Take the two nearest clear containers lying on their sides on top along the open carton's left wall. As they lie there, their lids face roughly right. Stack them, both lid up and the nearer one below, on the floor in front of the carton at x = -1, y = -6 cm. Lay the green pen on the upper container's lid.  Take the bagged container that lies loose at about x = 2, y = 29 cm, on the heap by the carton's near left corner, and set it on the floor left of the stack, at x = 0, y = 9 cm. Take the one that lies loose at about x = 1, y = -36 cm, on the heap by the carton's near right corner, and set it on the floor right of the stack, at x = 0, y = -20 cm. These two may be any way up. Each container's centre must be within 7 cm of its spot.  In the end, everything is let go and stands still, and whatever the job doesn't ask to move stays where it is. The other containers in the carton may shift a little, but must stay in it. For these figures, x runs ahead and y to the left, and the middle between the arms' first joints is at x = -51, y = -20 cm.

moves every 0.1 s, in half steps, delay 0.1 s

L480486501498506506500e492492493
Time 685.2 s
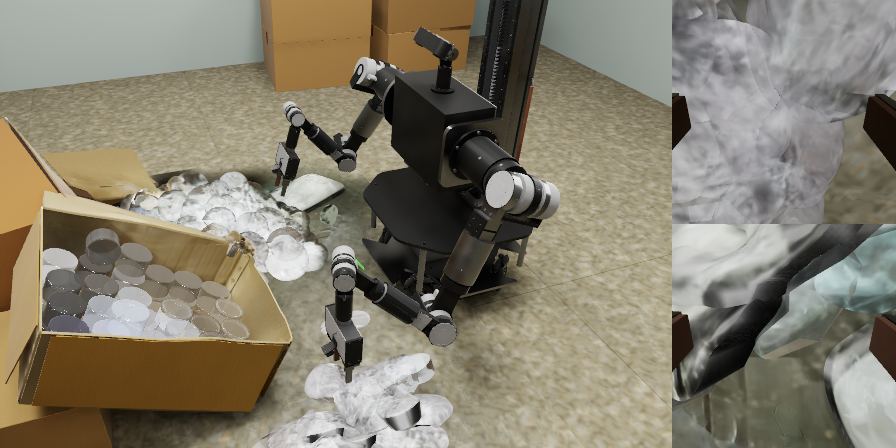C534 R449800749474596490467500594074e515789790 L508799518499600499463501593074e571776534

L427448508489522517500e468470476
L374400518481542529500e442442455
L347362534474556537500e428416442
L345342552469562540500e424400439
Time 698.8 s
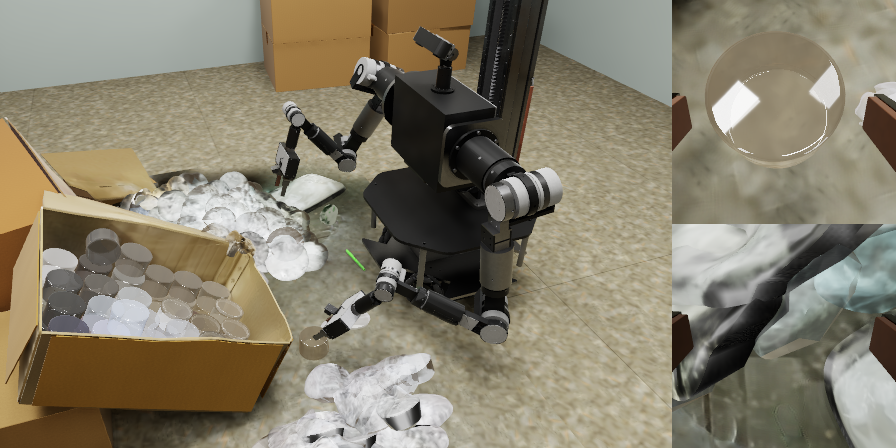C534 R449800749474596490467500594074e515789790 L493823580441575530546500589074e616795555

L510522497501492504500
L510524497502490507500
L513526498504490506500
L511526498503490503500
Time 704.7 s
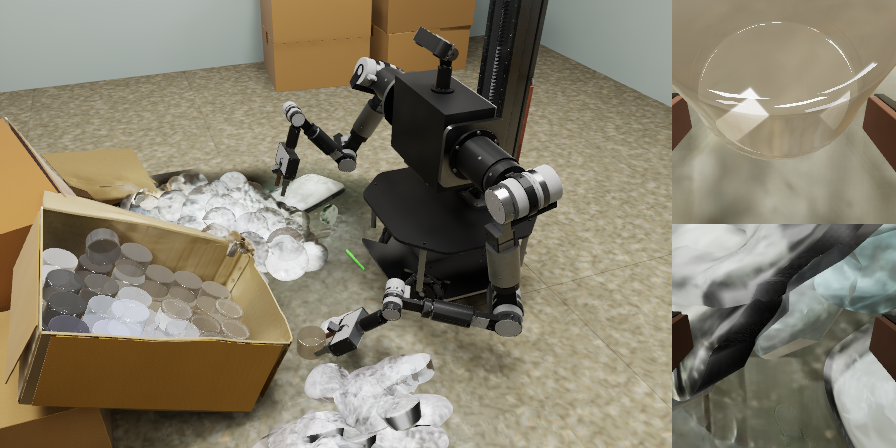C534 R449800749474596490467500594074e515789790 L491840580432569525534500594074e626795562

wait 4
L501496498497502497490
L501492496494504494490
L500486494489506490460
L499482491486508486460
L498476487483512483460
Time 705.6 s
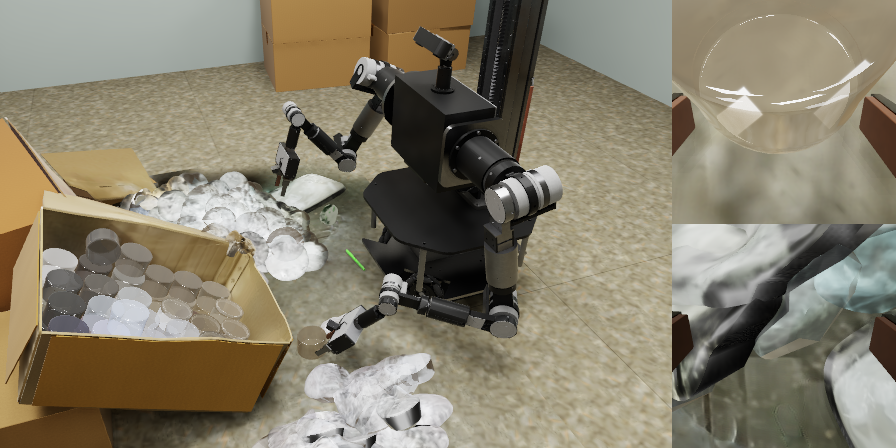C534 R449800749474596490467500594074e515789790 L492839579439576522538503592071e621795560

L501472481478514477490
L499472480476514478490
L499474480478514479490
L499478478478516477490
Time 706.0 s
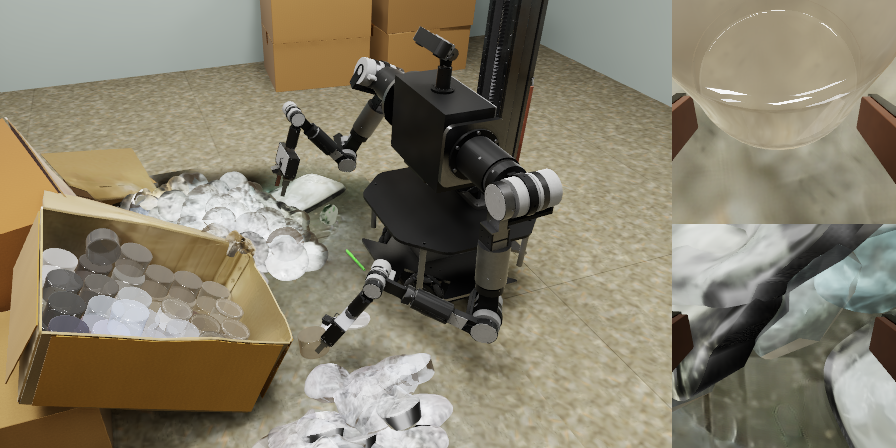C534 R449800749474596490467500594074e515789790 L494834575456588514549511587068e606794554

L499478478478516479490
L500478477478514479490
L500480477478514479490
L499482478478516479490
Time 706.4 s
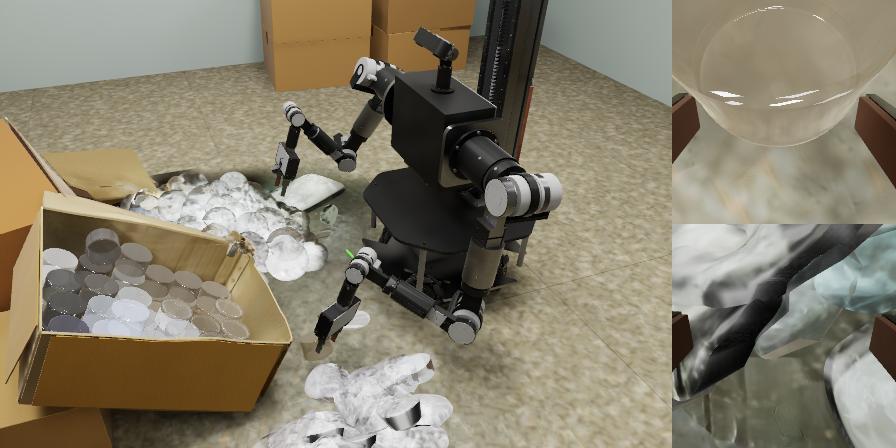C534 R449800749474596490467500594074e515789790 L495830570474596502561515578067e590790550

L501484479478516477490
L501486481480512480490
L499490485484510486490
L500492487486510486490
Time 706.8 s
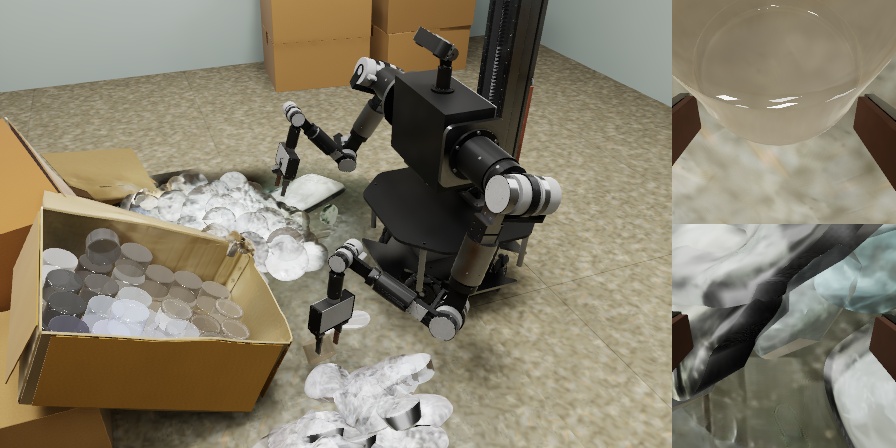C534 R449800749474596490467500594074e515789790 L496828565490599488571516569066e577785548

L498494493493506491490
L498496495492506493460
L502496490487508489460
L500494489490508488460
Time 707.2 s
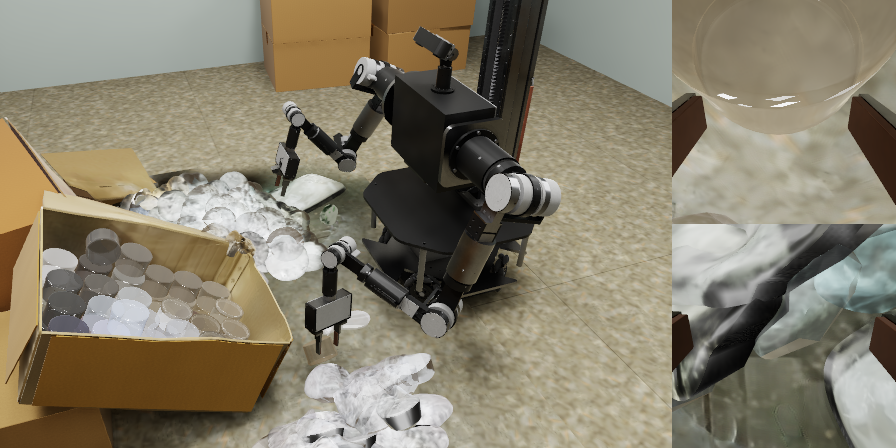C534 R449800749474596490467500594074e515789790 L497827563497598480576515563060e572782548

L498496493491506490460
L498496493489506490460
L501496492490508488460
L500498494491508490460
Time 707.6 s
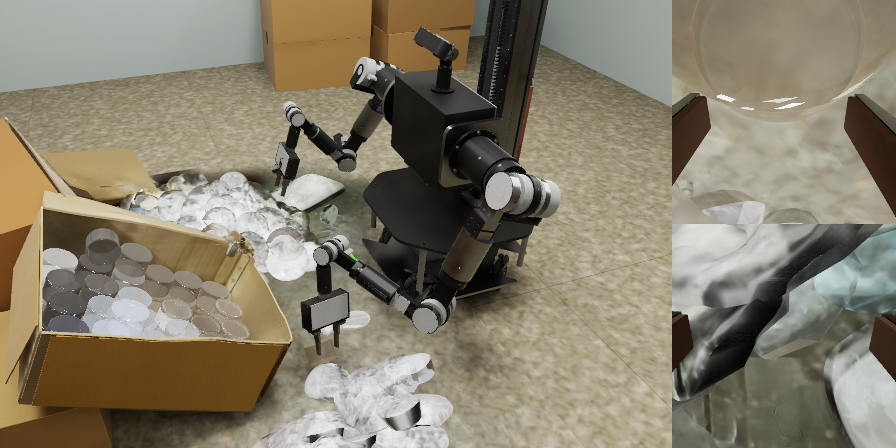C534 R449800749474596490467500594074e515789790 L497825561505596472580513558049e566779549

L500500500500500500500
L500500500500500500518
L504488499502500501518
L501492509500500500506
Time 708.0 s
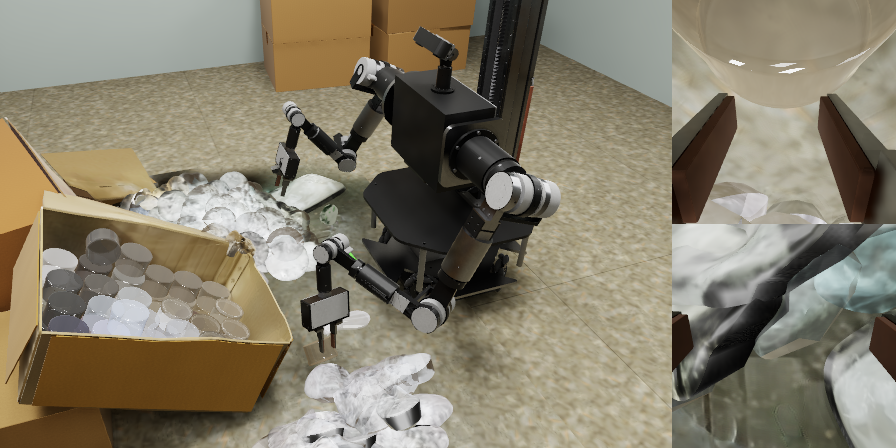C534 R449800749474596490467500594074e515789790 L498823561505596472580513558037e566779548

L498500510
hold
hold
hold
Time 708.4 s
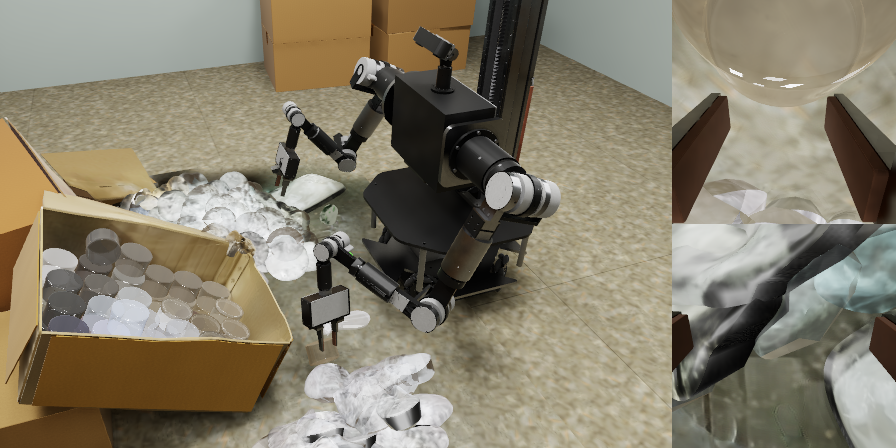C534 R449800749474596490467500594074e515789790 L498823561505596472580513558040e565778549

L497502501503504499500
L495502502504508495500
L500500500500500500500
L500500500500500500500
hold
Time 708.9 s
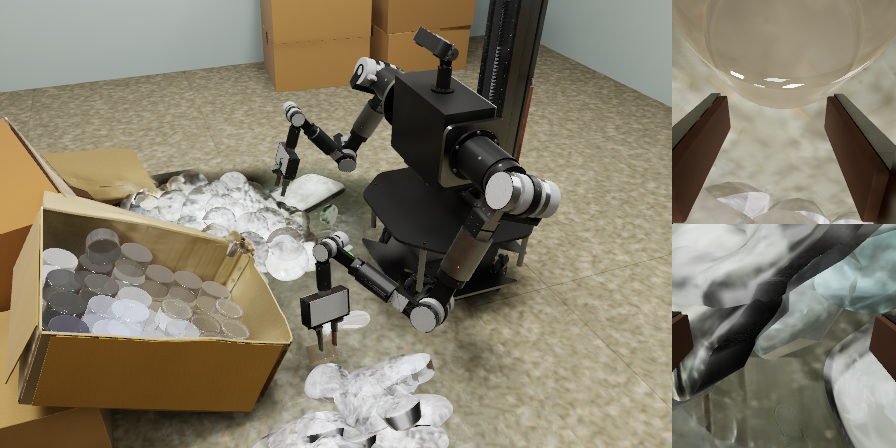C534 R449800749474596490467500594074e515789790 L497823562505596473582512556040e565778549

L500498500
hold
hold
hold
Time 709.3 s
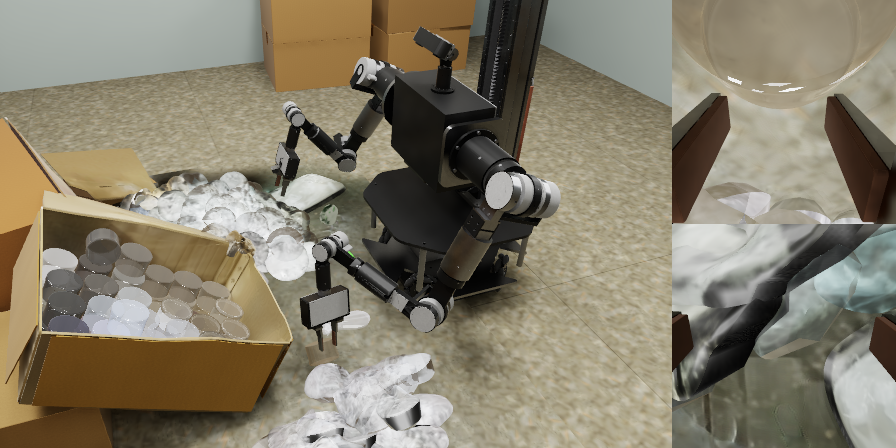C534 R449800749474596490467500594074e515789790 L497823562506596473582511556040e565778549

hold
L499498502
L497498501
L497496503
L499496504
L499498504
L496498505
L497496503499502502500
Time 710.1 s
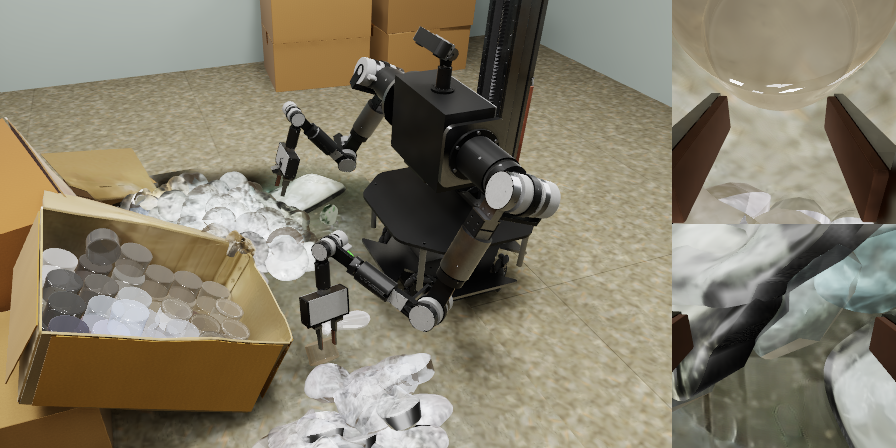C534 R449800749474596490467500594074e515789790 L497822562506596473582511556040e564778549

L499496504
L499498504
hold
L499498504
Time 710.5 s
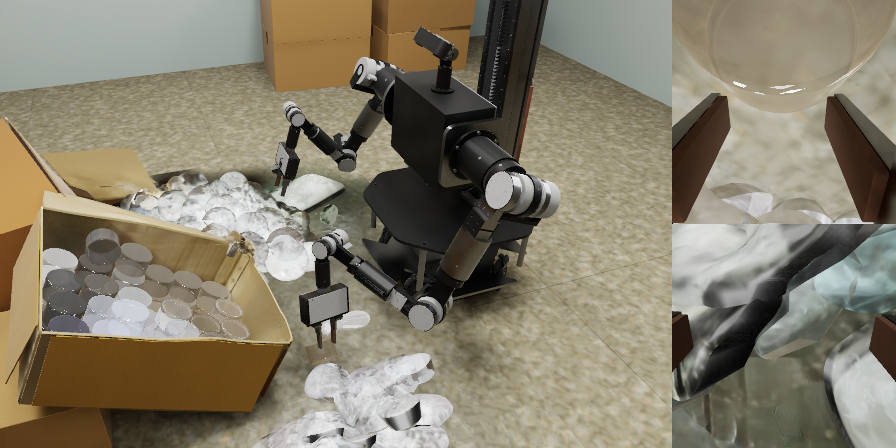C534 R449800749474596490467500594074e515789790 L497822563505596473583511555040e564778549

L499498504
L497498503
L496498505
L498498506497502501500
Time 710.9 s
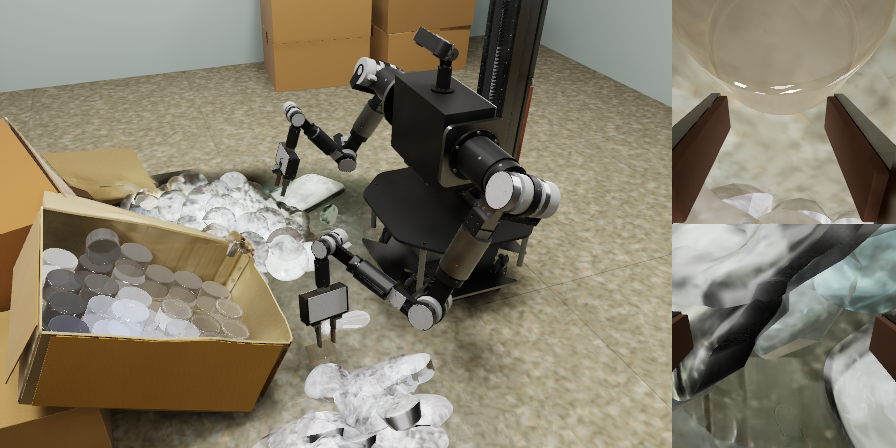C534 R449800749474596490467500594074e515789790 L496822564505596473583511555040e563777550

L499498504
L499498504
L499498504
L497498503
